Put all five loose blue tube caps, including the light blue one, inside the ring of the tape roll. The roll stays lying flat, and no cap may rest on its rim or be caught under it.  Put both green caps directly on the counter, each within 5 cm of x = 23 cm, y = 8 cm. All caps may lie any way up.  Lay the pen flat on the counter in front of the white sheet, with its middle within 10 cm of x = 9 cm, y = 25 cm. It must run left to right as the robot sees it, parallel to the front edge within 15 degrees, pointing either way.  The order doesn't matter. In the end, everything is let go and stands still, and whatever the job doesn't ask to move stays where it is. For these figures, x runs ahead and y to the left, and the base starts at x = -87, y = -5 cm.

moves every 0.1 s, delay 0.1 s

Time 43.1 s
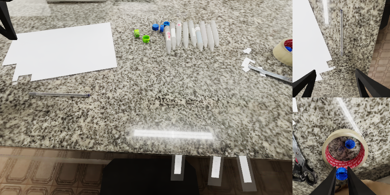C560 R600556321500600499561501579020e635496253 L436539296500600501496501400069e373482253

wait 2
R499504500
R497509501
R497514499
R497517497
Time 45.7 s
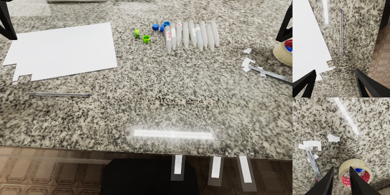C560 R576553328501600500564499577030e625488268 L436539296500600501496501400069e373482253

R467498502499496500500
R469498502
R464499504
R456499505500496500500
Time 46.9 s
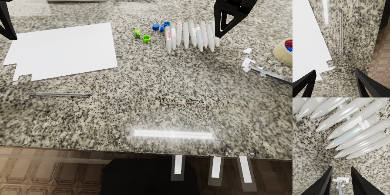C560 R540554332502600499561499579034e601480290 L436539296500600501496501400069e373482253

R468497507
R471497508
R467497509e470494513
R458498509e462494516
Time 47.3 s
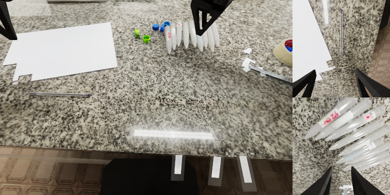C560 R528554334501600499561500579034e591478296 L436539296500600501496501400069e373482253

R470498507
R472498508
R466498509
R457499509
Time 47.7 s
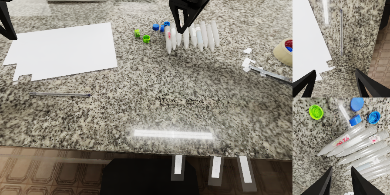C560 R517554337503600499561499579034e580478301 L436539296500600501496501400069e373482253

R466498505
R474500506
R476501507
R474503506
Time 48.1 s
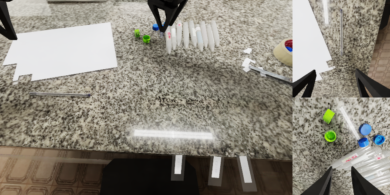C560 R507555339503600500561498580034e571478305 L436539296500600501496501400069e373482253

R476502503
R481500503
R488499503
R489500503
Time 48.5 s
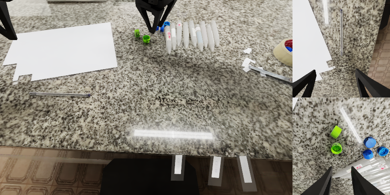C560 R501556339503600500560498580034e565480306 L436539296500600501496501400069e373482253

R488501502
R486502502
R486502501
R487502502
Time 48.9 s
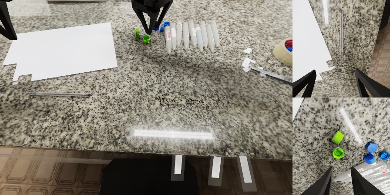C560 R499558340503600500560499580034e563481307 L436539296500600501496501400069e373482253

R488501502
R491500502
R493498501
R494498501
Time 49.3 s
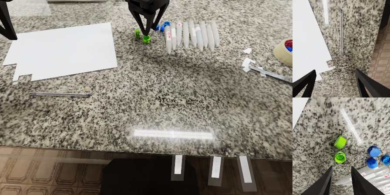C560 R497559340503600499560499580034e561481308 L436539296500600501496501400069e373482253

R494498501
R494498501
R495498500
R497499500
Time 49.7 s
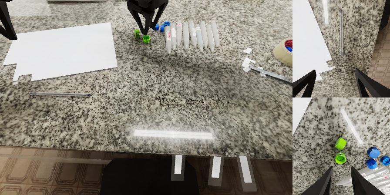C560 R496558341502600499560499580034e561481308 L436539296500600501496501400069e373482253

hold
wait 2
R500504499
R501510499
R502514498
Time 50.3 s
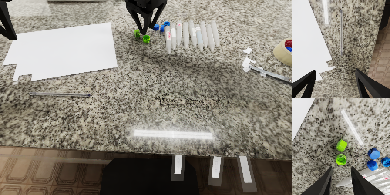C560 R495559341501600499561500579034e561482308 L436539296500600501496501400069e373482253

R503515498
R504513498
R504512498
R504510499
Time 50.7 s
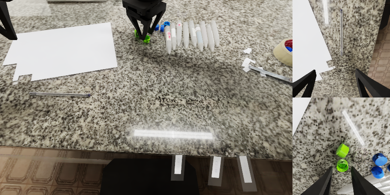C560 R495563341499600499562501579034e561485309 L436539296500600501496501400069e373482253

R504509499
R504508498
R503508498
R503508498
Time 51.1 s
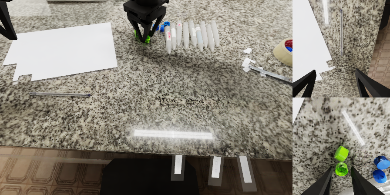C560 R495565341499600499562501578034e560486310 L436539296500600501496501400069e373482253

R503509498
R504507498
R503505498
R504505498501499498466
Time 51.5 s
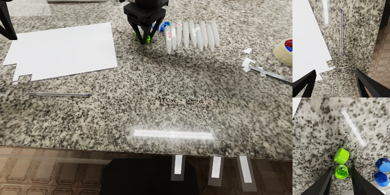C560 R495566341499600499562501578034e560486310 L436539296500600501496501400069e373482253

R503505498501499498466
R503505496500498498480
R503505496500498498480
R503504497500498498480
R503493497
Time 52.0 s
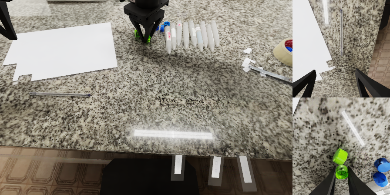C560 R495566341500600500562500578021e560486310 L436539296500600501496501400069e373482253

R503482497
R502474498
R500466501
R499475501
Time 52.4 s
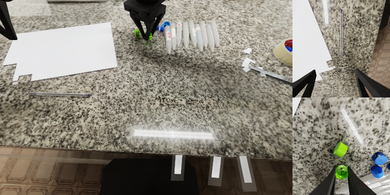C560 R496561340503600499561499579021e560484309 L436539296500600501496501400069e373482253

R499486502
R501493502
R501493502
R501493502
R500493501
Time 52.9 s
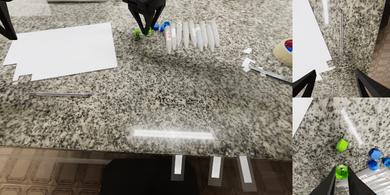C560 R496559340502600499561499580021e560482308 L436539296500600501496501400069e373482253

R501494502
R501496501
R502498501
R502499501
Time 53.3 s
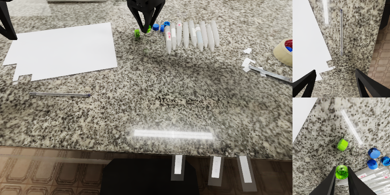C560 R495558340502600500561499580021e561481308 L436539296500600501496501400069e373482253

R501499501
hold
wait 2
R500497491
R499496481
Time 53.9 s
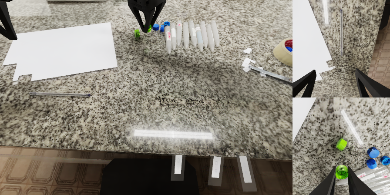C560 R496557340501600500562499579021e561480307 L436539296500600501496501400069e373482253

R499496468
R498499460
R499501469499497500490
R499503469499497500490e507505502
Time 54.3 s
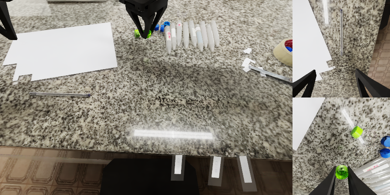C560 R495555329501600500561500579021e563478306 L436539296500600501496501400069e373482253

R500505466e507509504
R498507469499497500490
R499514473498496499490
R498517476
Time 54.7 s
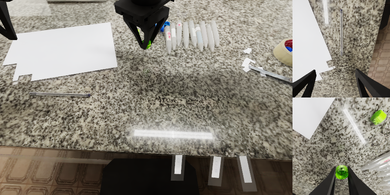C560 R495555320500600501563499578021e565479306 L436539296500600501496501400069e373482253

R498520478498497499490
R499520482498497499490e498522511
R499518489e499522511
R497517490498497500490
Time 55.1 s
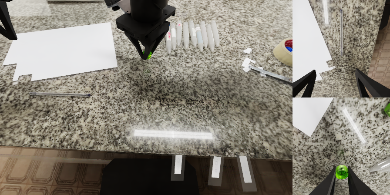C560 R495561315500600500562500578021e565482308 L436539296500600501496501400069e373482253

R498512494
R499511496
R499512496
R499512495
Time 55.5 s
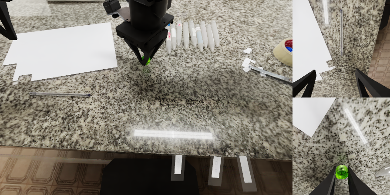C560 R495563315500600500562500578021e565485309 L436539296500600501496501400069e373482253

R500513496
R500513495
R500512495499498498514
R499509495499498498513e497509504
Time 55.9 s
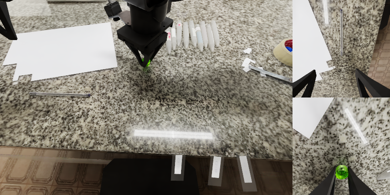C560 R495564315500600500563500578021e565486310 L436539296500600501496501400069e373482253

R499508495499498499511e497509504
R497508494
R498505495
R498504496
